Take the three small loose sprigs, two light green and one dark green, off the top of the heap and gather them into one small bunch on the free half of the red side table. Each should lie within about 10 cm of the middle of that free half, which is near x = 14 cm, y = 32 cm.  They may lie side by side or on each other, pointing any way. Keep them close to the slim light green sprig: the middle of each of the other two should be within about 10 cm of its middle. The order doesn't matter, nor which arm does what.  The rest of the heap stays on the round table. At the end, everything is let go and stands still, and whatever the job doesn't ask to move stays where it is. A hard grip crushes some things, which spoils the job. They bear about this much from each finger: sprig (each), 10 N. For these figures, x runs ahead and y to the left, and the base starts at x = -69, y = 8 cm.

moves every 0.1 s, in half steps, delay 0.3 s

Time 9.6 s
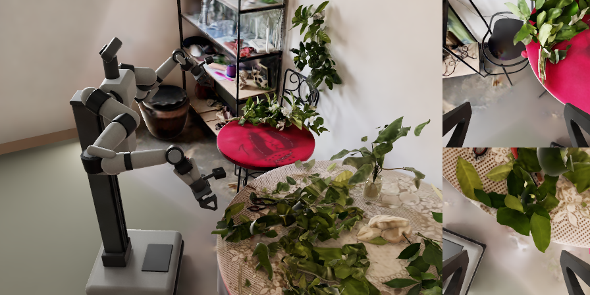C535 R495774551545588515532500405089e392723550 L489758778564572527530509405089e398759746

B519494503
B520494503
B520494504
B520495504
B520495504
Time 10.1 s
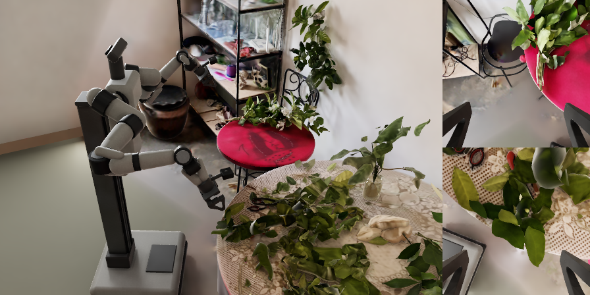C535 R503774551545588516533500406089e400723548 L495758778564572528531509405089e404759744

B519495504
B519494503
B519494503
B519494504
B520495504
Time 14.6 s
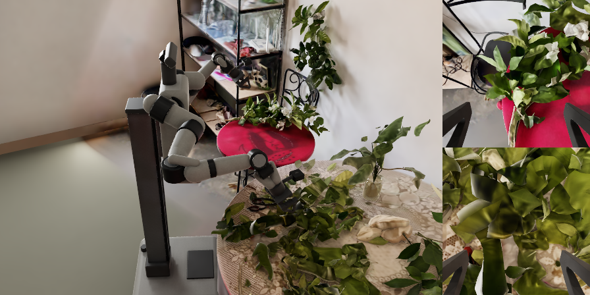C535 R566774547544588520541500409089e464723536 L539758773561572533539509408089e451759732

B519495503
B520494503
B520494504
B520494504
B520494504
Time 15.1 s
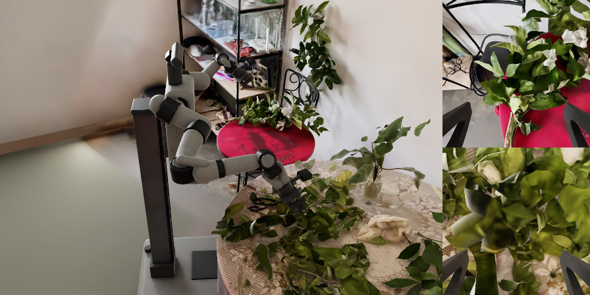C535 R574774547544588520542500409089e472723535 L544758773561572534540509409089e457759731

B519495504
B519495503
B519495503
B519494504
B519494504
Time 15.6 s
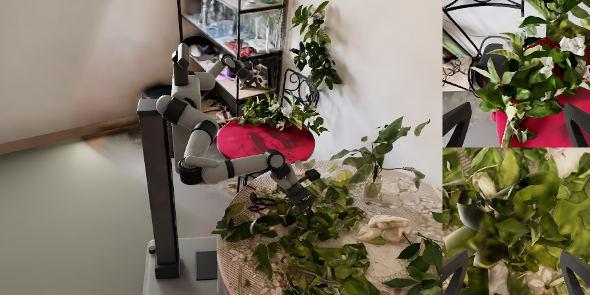C535 R581774548543588520543500410089e479723534 L549758773561572534540509409089e462759730

B515495503
B510497501
B505498501
hold
hold
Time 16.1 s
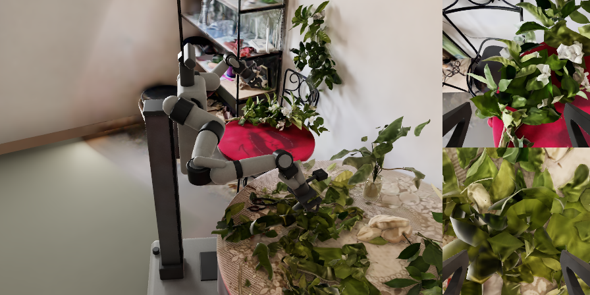C535 R587774547543588521543500410089e484723533 L554758772560572535541509409089e466759729

hold
R503508512500516496483
R508518527499532492483
R509518541501538490491
R515506541501538488500
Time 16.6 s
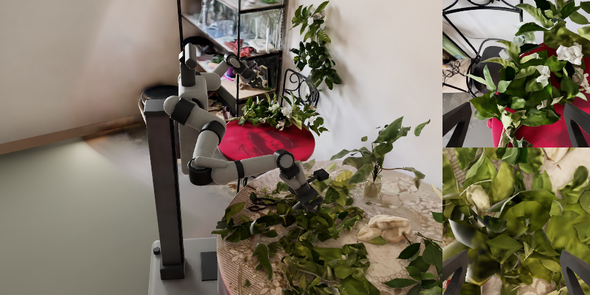C535 R587777548546588516536498407076e486728535 L554758772560572535541509409089e467759729

R517504539501538488500
R515512543503536488500
R519518549505542486500e545702706
R518520559507548484500e541652717
R518518559507550484500e535608713
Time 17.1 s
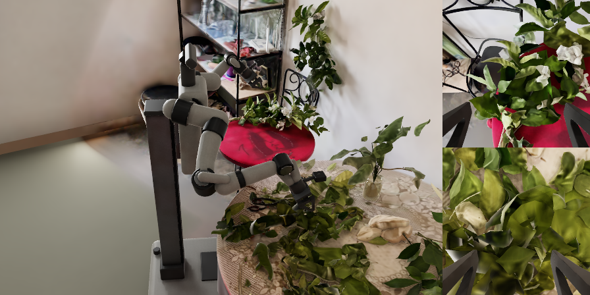C535 R589781554553585500510493401070e489747549 L554758772560572535541509409089e467759729

R514520563507548486500e528570702
R510520555507544488500 L502496500
R505522544507536490500
R502514526505524492500
R501512520502520494500
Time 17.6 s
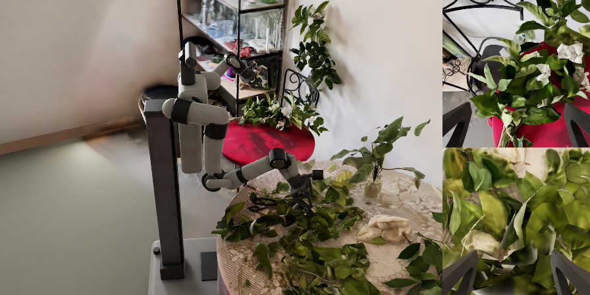C535 R592787565558579479472496404070e496772588 L553758772560572535542509409089e466758728

R503508514500520496500
R503510520502518496500
R503508514502514496500
R497510510500510498500
R497510510500510498500
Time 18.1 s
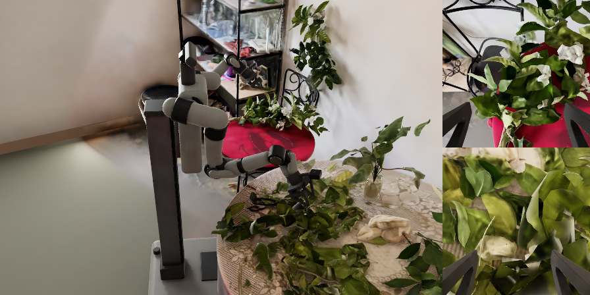C535 R594789570558575468454498411070e497774609 L553758773560572535542509410089e466758728

R499510510500514498500
R501512512502514498500e506482557
R499508510502508500500
R499504508
hold
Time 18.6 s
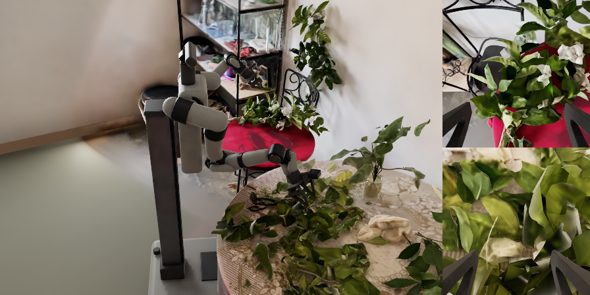C535 R594791571556574461444498417070e498772618 L553758773560572535542509410089e466758729

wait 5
R519520489
R535542480
R540544475
R530520480e525484512
R527512486e525480520
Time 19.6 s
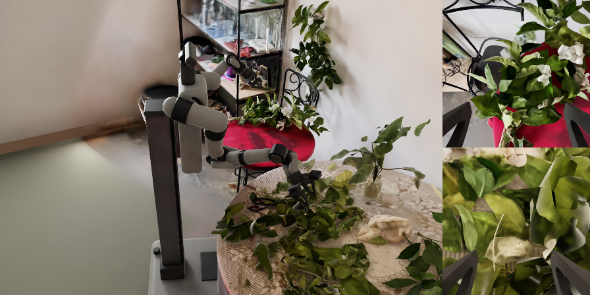C535 R597797572555575463444500417070e500770622 L553758773560572535542509410089e466758729

R523514488
R525516492
R519510487
R517506489
R515504491e515486509
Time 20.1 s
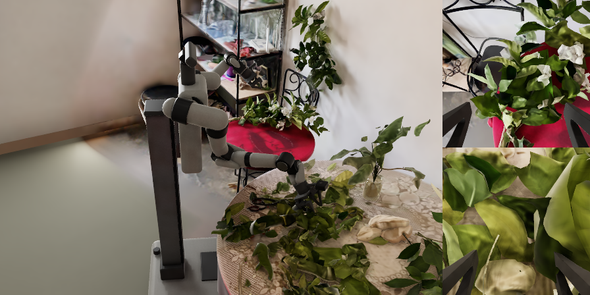C535 R603805568555575463444499417070e505768622 L553758773560572535542509410089e466758729

R513504491e515486513
R510500495
R512500497
R511502491
R507502492500500498482
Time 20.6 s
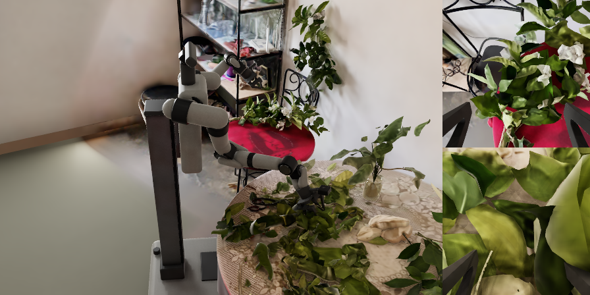C535 R605807566555574463445499417070e508766623 L553758773560572535542509410089e466758729

R506494494500500498483
R504492496500502498490
R504492498
R502494496
R500494496
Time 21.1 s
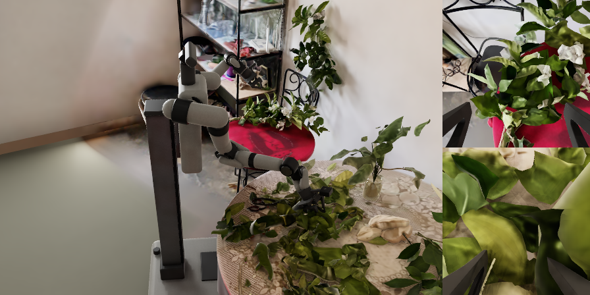C535 R606808566556574463445500417052e509765622 L553758773560572535542509410089e466758729

R502494496500500498490
R502496498500500500490
R500496498500500500494
hold
hold
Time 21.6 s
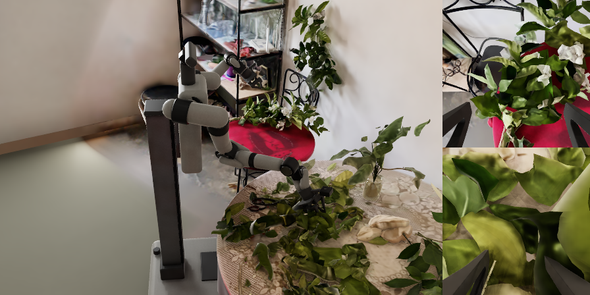C535 R607808566556574463445500417043e509765622 L553758773560572535542509410089e466758729

hold
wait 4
R500458504
R498420506
R499394514
R500392526
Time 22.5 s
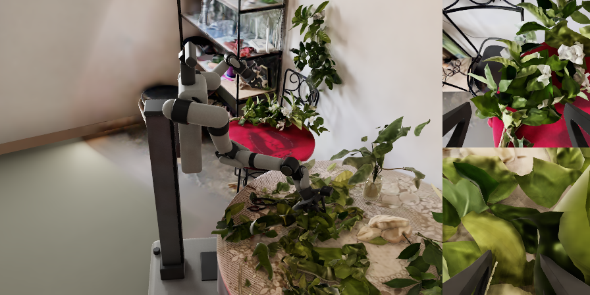C535 R605804565554575463444500417043e509765623 L553758773560572535542509410089e466758729

R499436518
R500476504
hold
R496504498
R496504498
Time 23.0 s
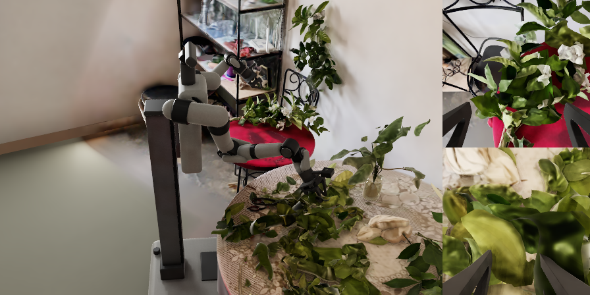C535 R606786569557573463445501416043e511764624 L553758773560572535542509410089e466758729

R496504498
R496504500
hold
hold
hold
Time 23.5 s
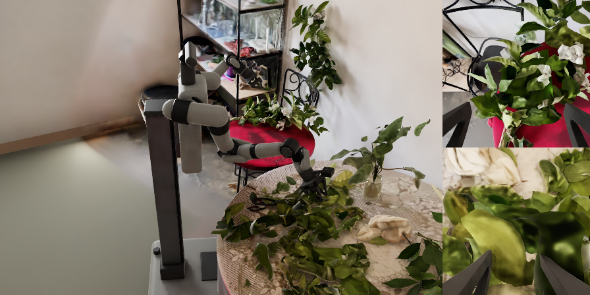C535 R606787569557574463445501417043e511763624 L553758773560572535542509410089e466758729

hold
hold
hold
hold
hold
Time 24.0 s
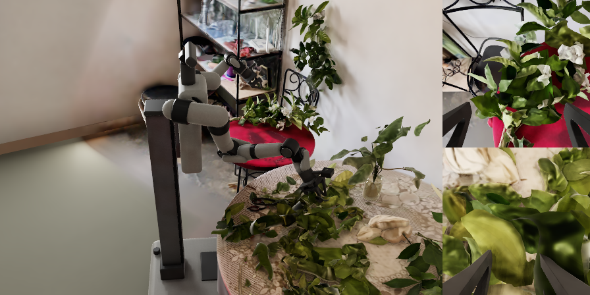C535 R606787569556574463445500417043e511764624 L553758773560572535542509410089e466758729

hold
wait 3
R494496530500484500500
R486496559500468500500
R489498547500474500500
R485502539500476500500
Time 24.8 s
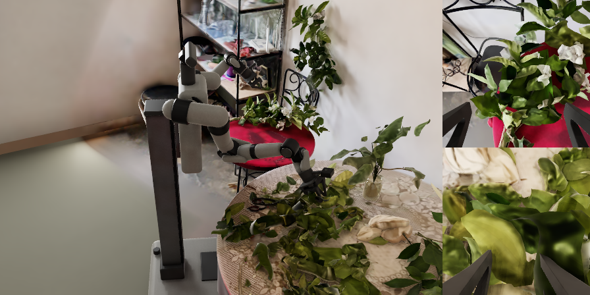C535 R605787573558574467450501414043e508766622 L553758773560572535542509410089e466758729

R486498559500466498500
R490496549500474498500
R487502545500474502500
R486496561502466500500
R488494549500472498500
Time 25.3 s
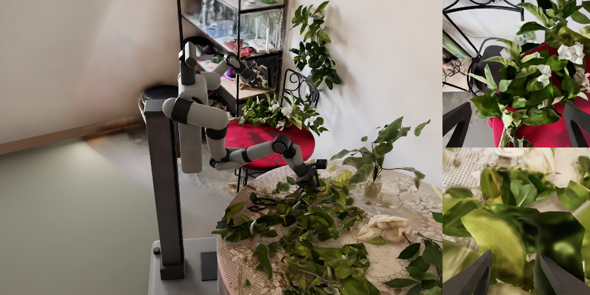C535 R602787585564574480471500404043e500772615 L553758773560572535542509410089e466758729

R487498547500474500500
R485496565500466500500
R488496553502472500500
R487498545500474500500
R483494563500466500500
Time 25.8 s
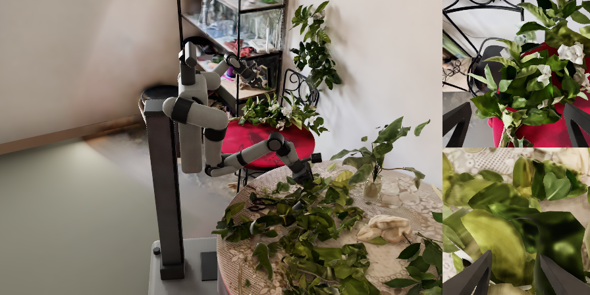C535 R599786599567574497496500400043e495775606 L553758773560572535542509410089e466758729

R486494553502472500500
R486496549502474500500
R485494563500466500500
R488492551500472498500
R490490549500472498500
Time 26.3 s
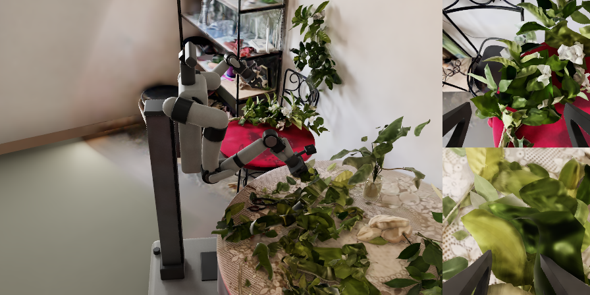C535 R595787611566574512518500402043e492775597 L553758773560572535542509410089e466758728

R485490563500466498500
R488490551502472498500
R488490549502472498500
R485490563500466498500
R488492551500472498500
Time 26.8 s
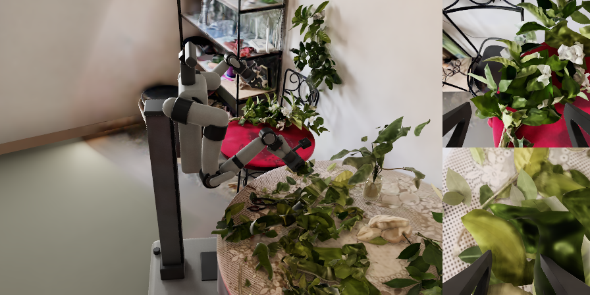C535 R592787624561575527540500408043e492774590 L553758773560572535542509410089e466758728

R486494551500472500500
R482498561500466500500
R486494551502472498500
R487496547502476500500
R480498561500472500500
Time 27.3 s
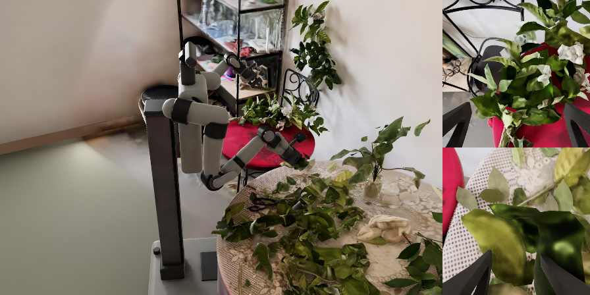C535 R588787637553574541561500421043e495771584 L553758773560572535542509410089e466758728

R477494567500470500500e532474478
R479494565502474500500e531474482
R482498561498476498500
R477498571500472498500
R475498570500472498500
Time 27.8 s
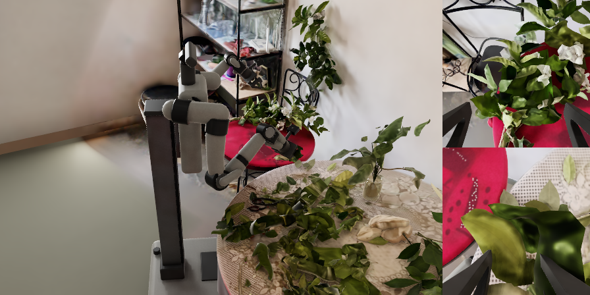C535 R584787650543574551576501435043e500767580 L553758773560572535542509410089e466758728

R477496569500472500500
R473496572502472500500
R477496571502474498500
R473496574502472498500
R473498570500472500500
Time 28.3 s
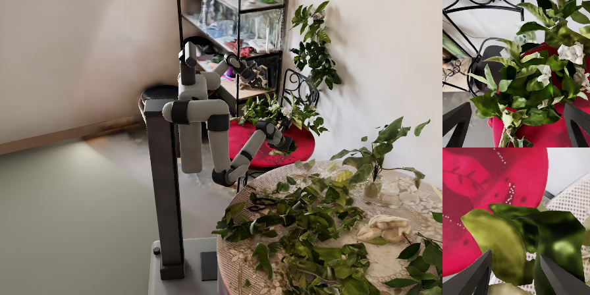C535 R576789669530575560590500456043e508762581 L553758773560572535542509410089e466758728

R475496570500474498500
R475496572502474498500
R471498572502472500500
R473498570500472500500e538472531
R475496572502472498500
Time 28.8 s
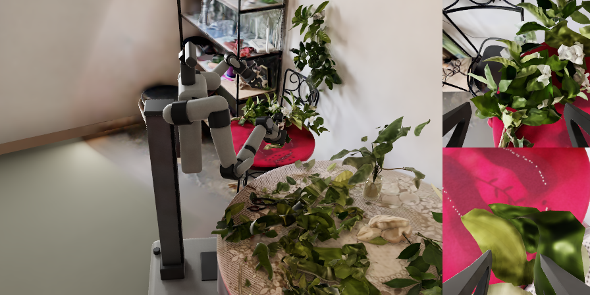C535 R569791685517574565597500475043e515758586 L553758773560572535542509410089e466758728

R471494572502472500500
R469506568502470500500
R471514568502466498500
R480514551500472500500
R485530535500486500500
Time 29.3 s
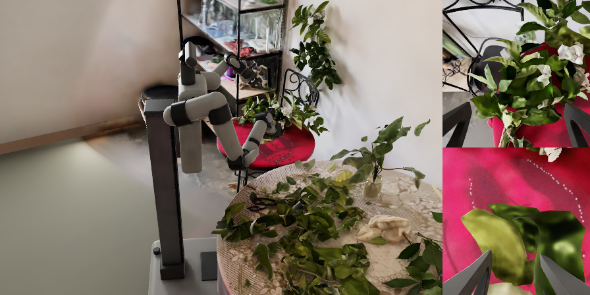C535 R562794703500574567600500501043e521754595 L553758773560572535542509410089e466758728

R490546527
R484560523
R487540515
R495528508
R497524508
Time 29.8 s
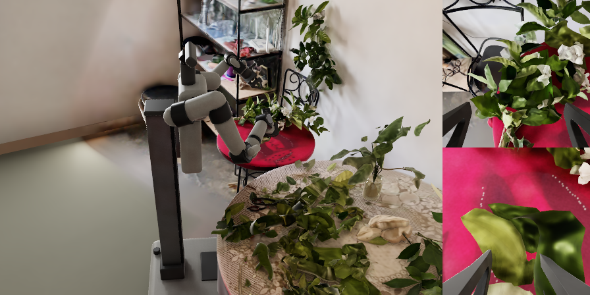C535 R559804711494574567600500510043e523753602 L553758773560572535542509410089e466758728

R498530504
R496528500
R498520500
R500510504
R500510504
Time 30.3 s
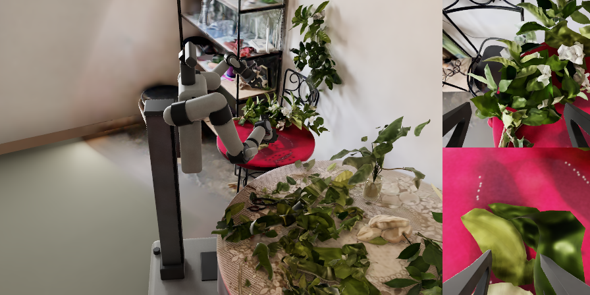C535 R558812711493574566600500510043e521755604 L553758773560572535542509410089e466758728

R500512502
R500512500
R500510502
R500504502500498500513
R498500502500498500513
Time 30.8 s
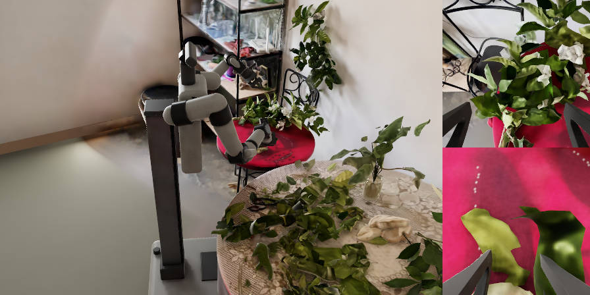C535 R558816712493574566599500510043e520756605 L553758773560572535542509410089e466758728

R500496502500500500509
R500496502
R500496502
R500496500
hold
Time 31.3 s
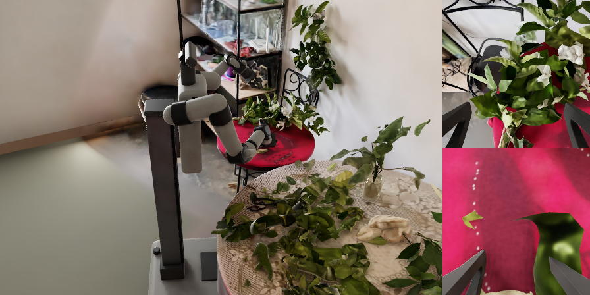C535 R558817712493574566599500511055e520756605 L553758773560572535542509410089e466758728

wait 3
R500454500
R500408500
R506382494
R505388484
R509426457500506500510
R517462433500514500510
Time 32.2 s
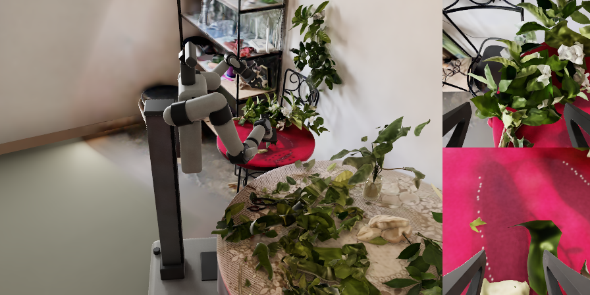C535 R558798712494573568600499510055e522754600 L553758773560572535542509410089e466758728

R519480427500518500507
R519492427498518502500
R515496427500518502500
R519500425500518502500
R518506423500518502500
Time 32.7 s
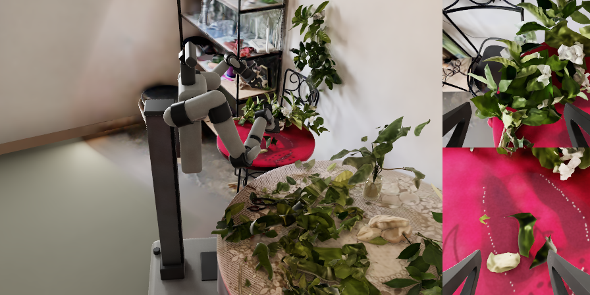C535 R561788700501573568600498501064e522752591 L553758773560572535542509410089e466758728

R518502423500518502500
R515500425500518502500
R515504425500516502500
R515504425500516502500
R516502423500518500500
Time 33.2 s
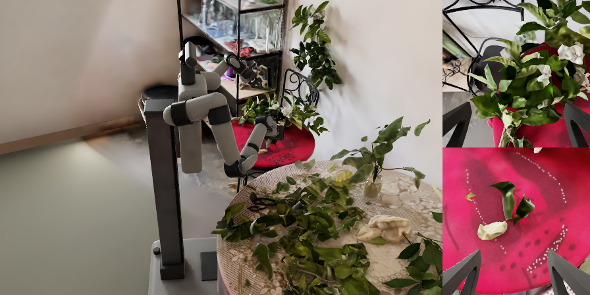C535 R567787682512573568599498485064e516754578 L553758773560572535542509410089e466758728

R515502425500518500500
R511504427502516502500
R513504427502516502500
R513504427500516502500
R511504427500518502500e471486458
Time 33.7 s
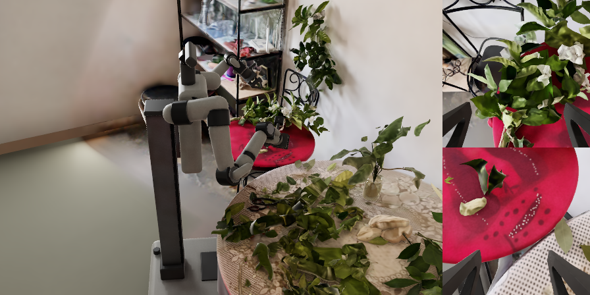C535 R572786662523572566595499469064e507755566 L553758773560572535542509410089e466758728

R511502427500518502500e471484458
R513502425500516500500
R513502427502516500500
R509504430502516502500
R507506430502516502500
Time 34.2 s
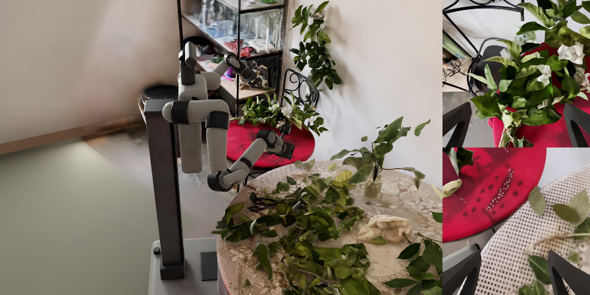C535 R577786645532571562590499456064e500754558 L553758773560572535542509410089e466758728

R509504430502518502500e470484468
R509506430500518502500e472482470
R511504427498520502500
R511504427500524502500
R505508432500524504500
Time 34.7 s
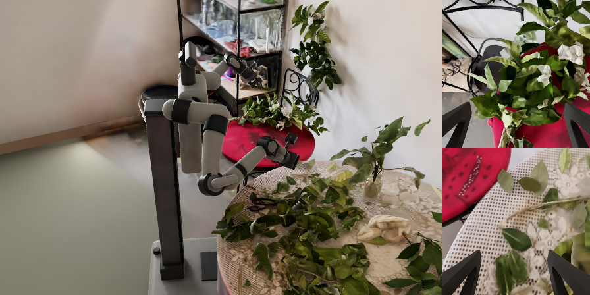C535 R581786625542571557581500441064e491753552 L553758773560572535542509410089e466758728

R505510430500524504500e473500490
R507506430500526504500e477498490
R509506426500526504500
R507510426500524504500
R507512426500524504500
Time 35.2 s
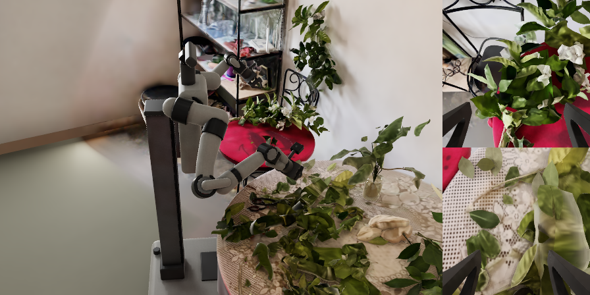C535 R584786606552572546566500425064e485754550 L553758773560572535542509410089e466758728

R507510428500526504500
R507508428500526504500
R507508428502526504500e488504503
R507510426502526504500e492502501
R507510424500526504500
